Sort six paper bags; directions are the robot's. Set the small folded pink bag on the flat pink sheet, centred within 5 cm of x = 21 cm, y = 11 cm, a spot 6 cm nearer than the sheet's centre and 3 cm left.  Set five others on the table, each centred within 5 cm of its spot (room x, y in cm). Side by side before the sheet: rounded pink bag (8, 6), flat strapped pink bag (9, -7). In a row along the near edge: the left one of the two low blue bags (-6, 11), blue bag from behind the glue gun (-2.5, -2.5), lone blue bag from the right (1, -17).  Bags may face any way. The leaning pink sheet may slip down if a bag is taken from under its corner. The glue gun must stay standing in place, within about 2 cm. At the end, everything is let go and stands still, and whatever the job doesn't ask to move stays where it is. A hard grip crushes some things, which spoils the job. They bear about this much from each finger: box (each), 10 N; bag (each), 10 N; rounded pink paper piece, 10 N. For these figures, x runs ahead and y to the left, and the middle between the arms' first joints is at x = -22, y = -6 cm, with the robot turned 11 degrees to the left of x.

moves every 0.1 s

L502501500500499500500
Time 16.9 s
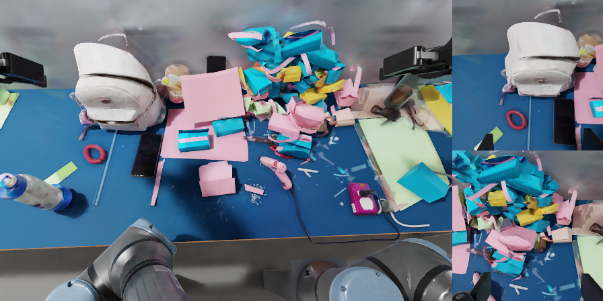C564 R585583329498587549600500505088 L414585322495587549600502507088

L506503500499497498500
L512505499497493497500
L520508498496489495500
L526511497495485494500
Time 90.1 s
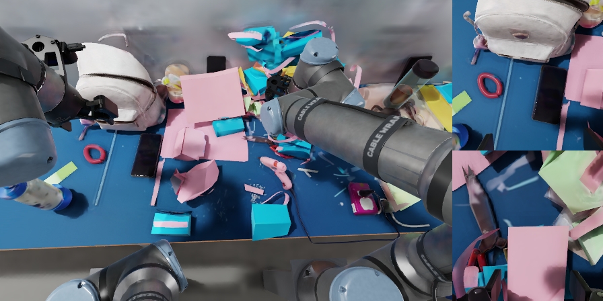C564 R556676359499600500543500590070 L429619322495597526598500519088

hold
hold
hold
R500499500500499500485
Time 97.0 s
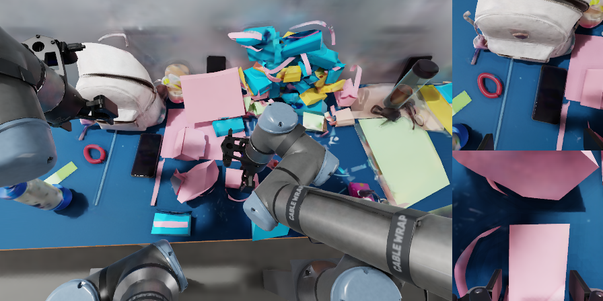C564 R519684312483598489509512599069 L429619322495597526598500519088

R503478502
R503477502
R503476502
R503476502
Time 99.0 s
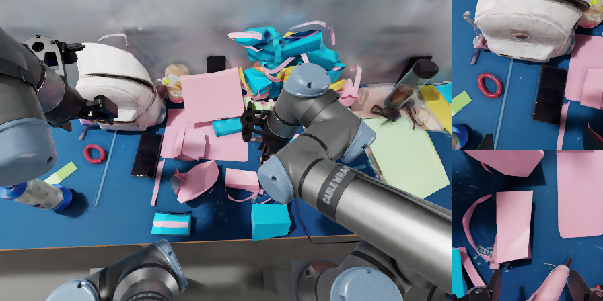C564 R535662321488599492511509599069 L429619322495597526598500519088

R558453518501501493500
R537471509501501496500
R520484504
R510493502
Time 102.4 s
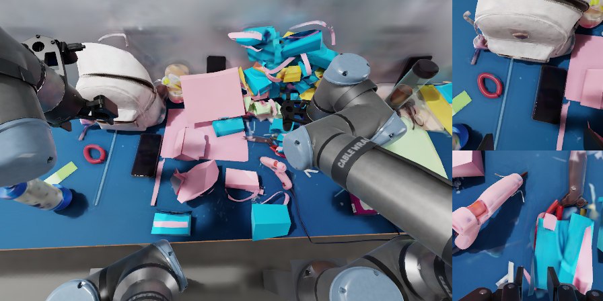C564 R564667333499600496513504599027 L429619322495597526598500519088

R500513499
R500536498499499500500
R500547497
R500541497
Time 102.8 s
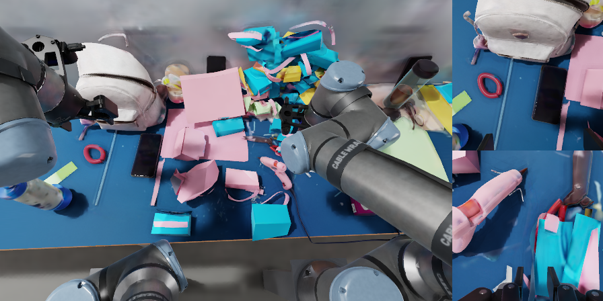C564 R564673333500600496512504599027 L429619322495597526598500519088

R500530497
R500517498
R500509499
R499504499
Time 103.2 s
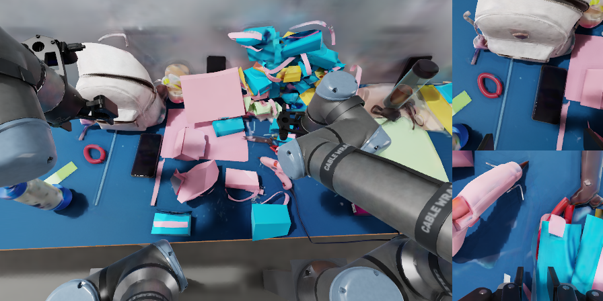C564 R564679333500600496512504599027 L429619322495597526598500519088

R499502499
hold
hold
hold
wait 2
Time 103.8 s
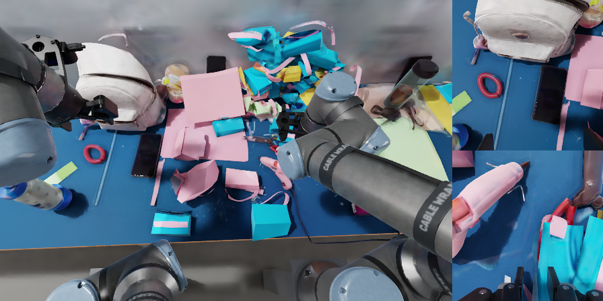C564 R564679332499600496512504599027 L429619322495597526598500519088

R500500500500500500483
R501500500500500500483
R501500501500500500483
R501500501
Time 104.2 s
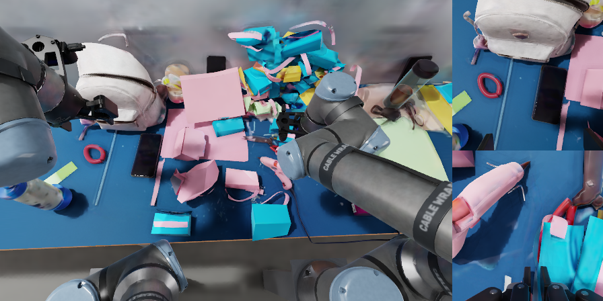C564 R564679332500600495512505599012 L429619322495597526598500519088

R500499501
hold
R500493501
R500487501
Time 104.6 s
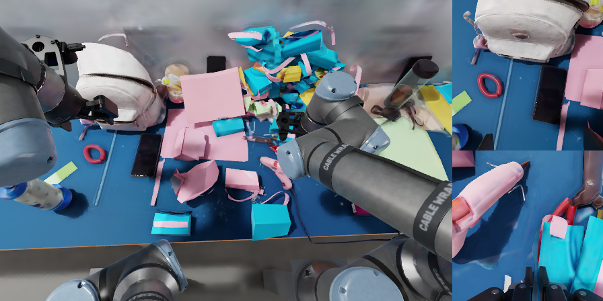C564 R564679332500600495512505599010 L429619322495597526598500519088

R500482500
R500478500
R500476500
R500475500
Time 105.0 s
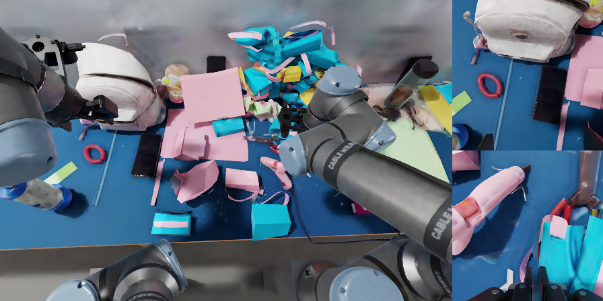C564 R564674332500600495512505599010 L429619322495597526598500519088

R500475500
R500480500
R500480500
R500480500
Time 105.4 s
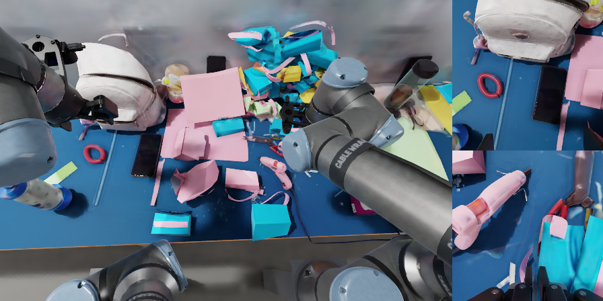C564 R564669332500600495512505599010 L429619322495597526598500519088

R500478500
R500476500
R500475500
R500475500
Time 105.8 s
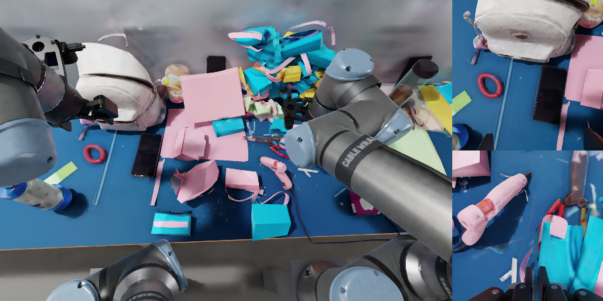C564 R564664332500600495512505599010 L429619322495597526598500519088

R500474500
R499480500
R499486500
R499492500
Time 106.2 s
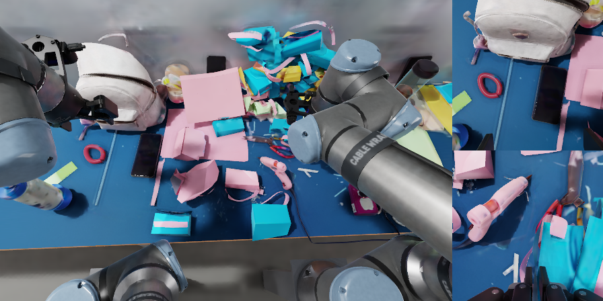C564 R564659332500600495512505599010 L429619322495597526598500519088

R499495500
R500497500
R500499500
R500500500
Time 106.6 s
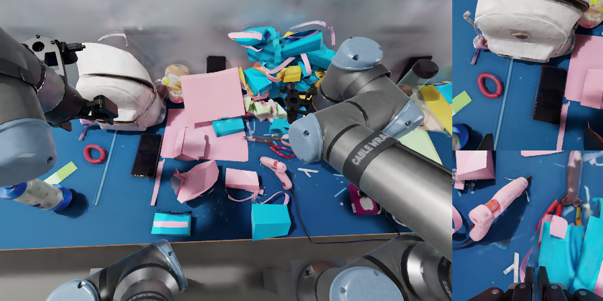C564 R564658332500600495512505599010 L429619322495597526598500519088

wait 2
R495500499
R481496495500499500500
R462492487499497500500
R439486477498495500500
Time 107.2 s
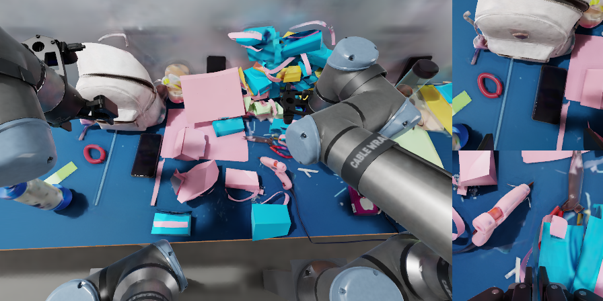C564 R560657331500600495511505599010 L429619322495597526598500519088

R418480463497493499500
R403474449497491499500
R394470433497490498500
R418476443497492498500
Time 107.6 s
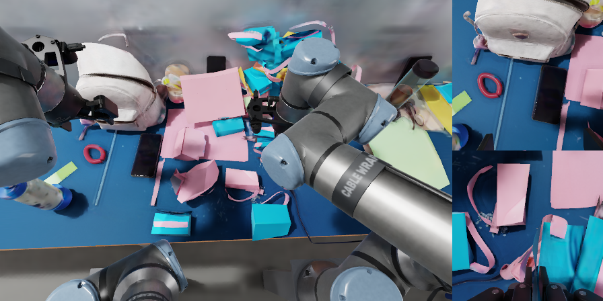C564 R538651321501600493504507600010 L429619322495597526598500519088

R419475432497491497500
R424474422497491497500
R425471409498490496500
R431470400498490496500
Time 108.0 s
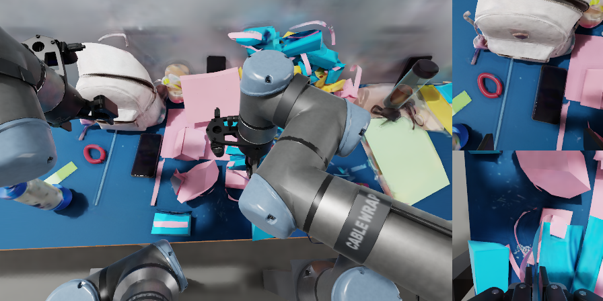C564 R519645303504600491497509600010 L429619322495597526598500519088

R442471399499490496500
R456474406499491496500
R469478420499492496500
R480484440500494497500
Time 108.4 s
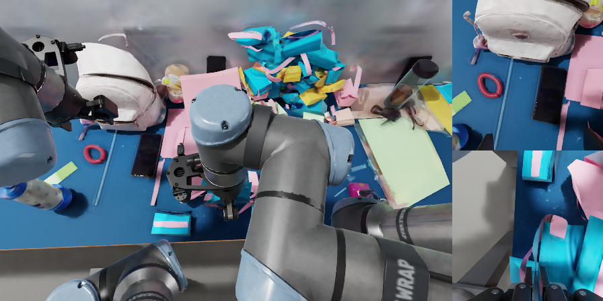C564 R507639280508599491489510599010 L429619322495597526598500519088

R489489461500496498500
R494494478
R497496489
R499498495
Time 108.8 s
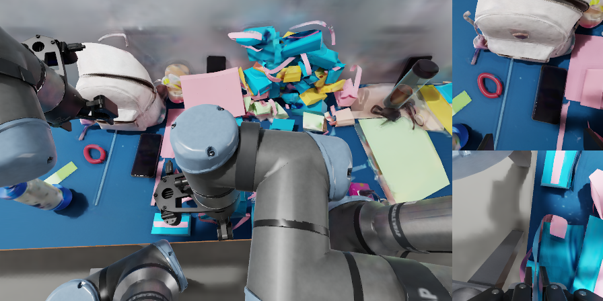C564 R505637273509599491487510599010 L429619322495597526598500519088

R500499497
hold
hold
hold
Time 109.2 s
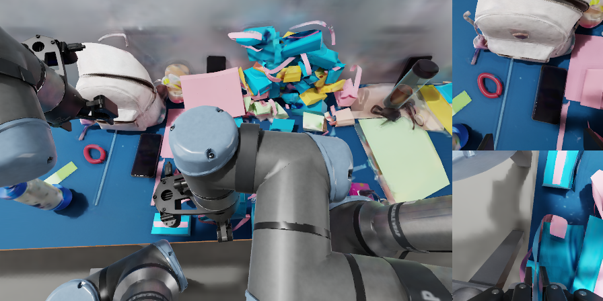C564 R505636272509599491487510599010 L429619322495597526598500519088

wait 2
R498506501
R495522502
R491544502
R490569502
R492588502
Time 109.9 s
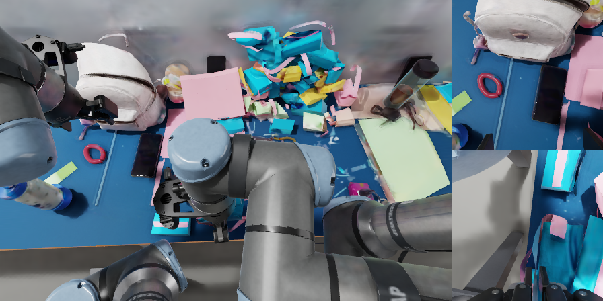C564 R503645273509599491487510599010 L429619322495597526598500519088

R498598501
R505598500
R510588499
R512569499
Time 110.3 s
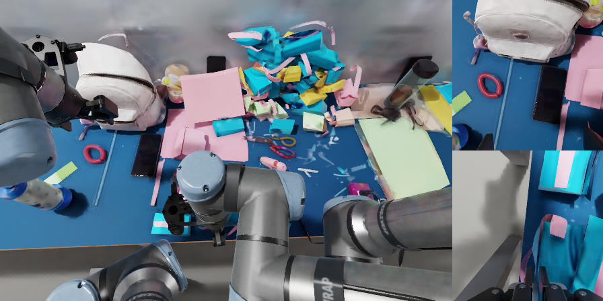C564 R502668273509599491487510599010 L429619322495597526598500519088

R510546499
R508527500
R505514500
R503507500
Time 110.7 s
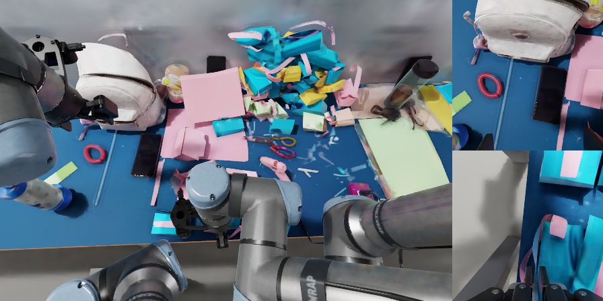C564 R504676272509599491487510599010 L429619322495597526598500519088

R502504500
R501503500
R501502500
hold
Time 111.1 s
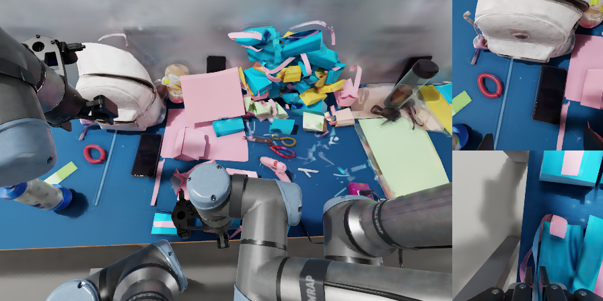C564 R505677272509599491487510599010 L429619322495597526598500519088

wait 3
R500503501
R500510501
R500514501
R500513500
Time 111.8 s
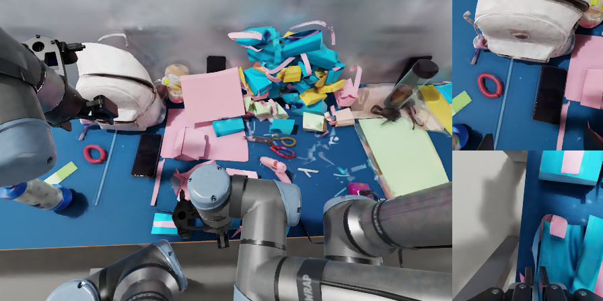C564 R505679273509599491487510599010 L429619322495597526598500519088

R500509500
R500505500
R500503500
hold
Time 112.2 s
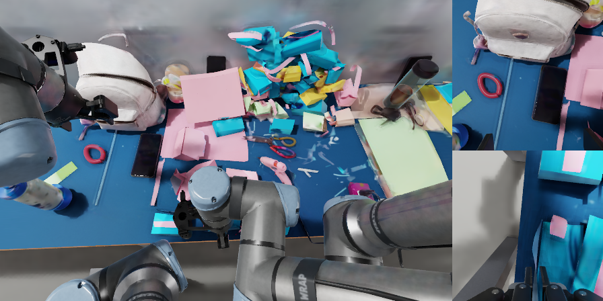C564 R505680273509599491487510599010 L429619322495597526598500519088

hold
hold
hold
hold
R500499500500500500518
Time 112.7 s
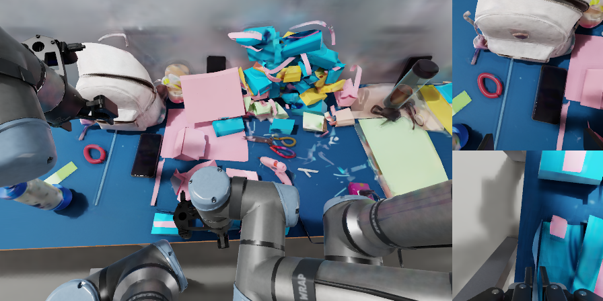C564 R505681273509599491487510599010 L429619322495597526598500519088

R500499500500500500518
R500499500500500500518
R500499500500500500518
R499493500
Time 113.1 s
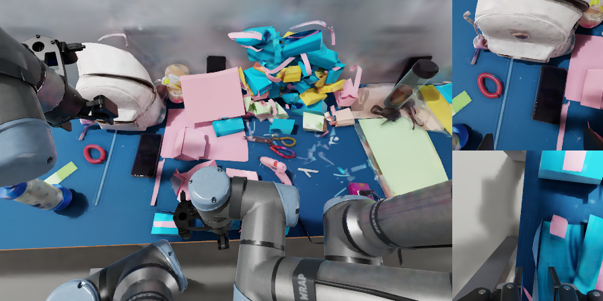C564 R505681273510599491487510599028 L429619322495597526598500519088

R498487501
R498482501
R497478502
R497476502
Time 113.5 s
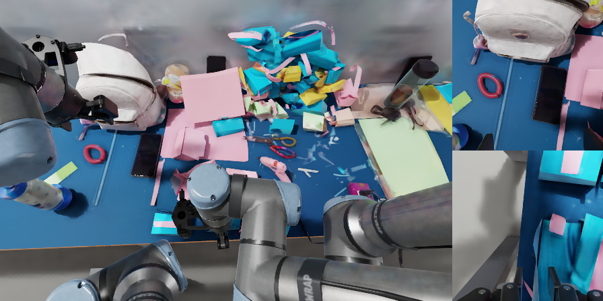C564 R505677273510599491487510599028 L429619322495597526598500519088

R497475502
R498477502
R498483502
R499489501
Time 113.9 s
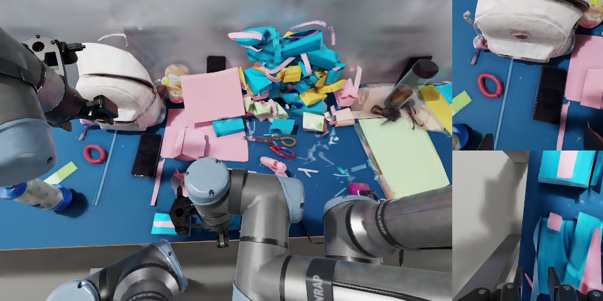C564 R504672273510599491487510599028 L429619322495597526598500519088

R499494501
R499497501
R499498501
hold
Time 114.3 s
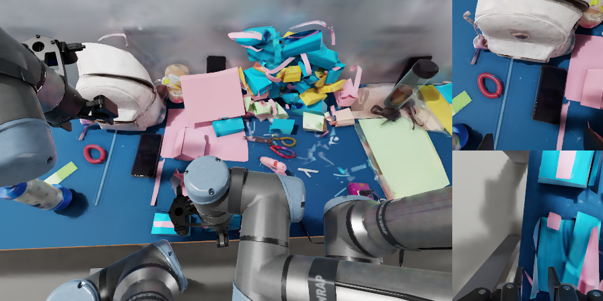C564 R504671273510599491487510599028 L429619322495597526598500519088

R503494506501502501500
R516482519501506502500
R536463537502511503500
R562443554504518504500
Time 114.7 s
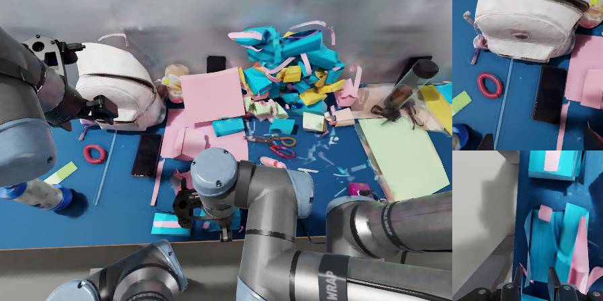C564 R507667277508599491491509599028 L429619322495597526598500519088

R591425562505523504500
R579438550504520503500
R598432543505522503500
R611432530506524503500
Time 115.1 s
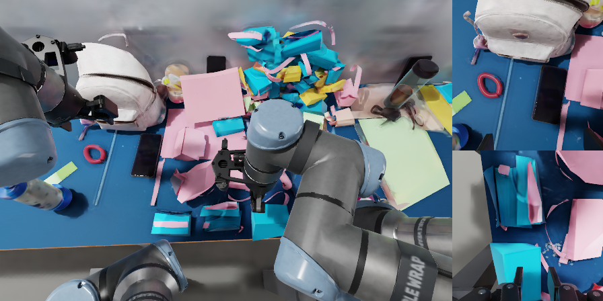C564 R527650291503600494508506599028 L429619322495597526598500519088

R590446520505519502500
R597447509505520502500
R591454499504518502500
R577462494504515501500
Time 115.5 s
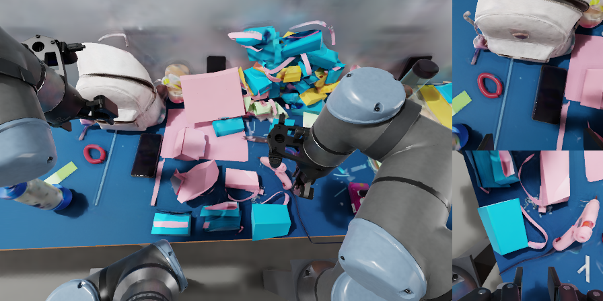C564 R548638295501600498523502597028 L429619322495597526598500519088

R556474494503511501500
R534484495502506500500
R518492497501503500500
R508497498
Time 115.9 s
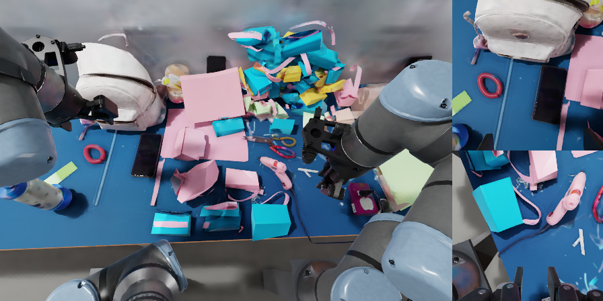C564 R561632293500600500532500595028 L429619322495597526598500519088

R504499499
hold
hold
hold
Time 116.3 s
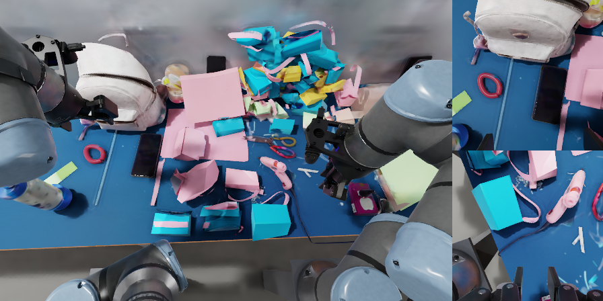C564 R562632293500600500532500595028 L429619322495597526598500519088

hold
hold
hold
hold
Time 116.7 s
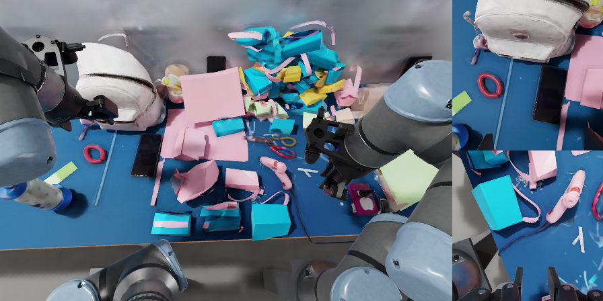C564 R562632293500600500532500595028 L429619322495597526598500519088

hold
hold
hold
hold
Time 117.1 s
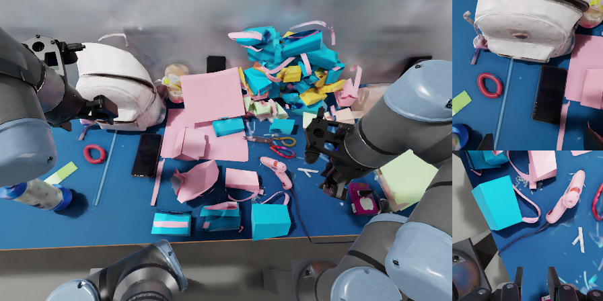C564 R562632293500600500532500595028 L429619322495597526598500519088

hold
hold
hold
hold
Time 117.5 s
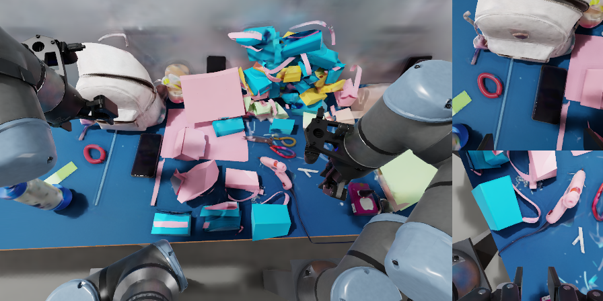C564 R562632293500600500532500595028 L429619322495597526598500519088

done
